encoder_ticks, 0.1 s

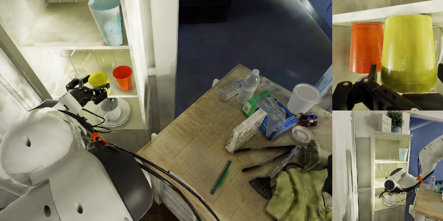R joints 22 28 4 -103 -103 117 133, 754 144 320, 79 -59 -18, 60 80 0, 89. Camera 135 -20 922, 58 -9 -81, -16 -99 0
2301,2368,2090,875,876,3377,3565,89

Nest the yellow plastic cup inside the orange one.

2298,2367,2085,868,848,3393,3575,88
